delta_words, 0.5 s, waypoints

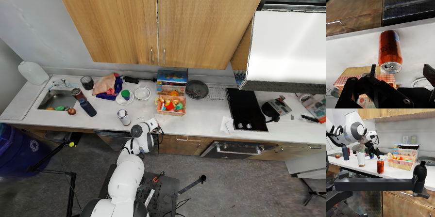R -83 992 449, 16 87 46, -96 2 28, 88. Camera 1340, 1 85 53, 100 -1 0

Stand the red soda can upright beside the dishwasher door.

R right 16 away 6 tipaway 1 ccw 1 tipleft 1
